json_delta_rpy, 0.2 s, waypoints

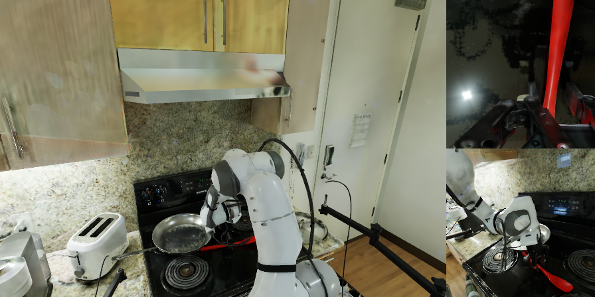R 569 -68 70, -3 -18 -98, 99 -15 0, 38. Camera -326 309 903, 89 -34 -31, -36 -93 0

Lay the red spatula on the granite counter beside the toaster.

{"arm": {"position": {"x": 2.4, "y": 0.5, "z": -1.3}, "rotation": {"roll": 0.1, "pitch": -0.1, "yaw": -0.1}}}
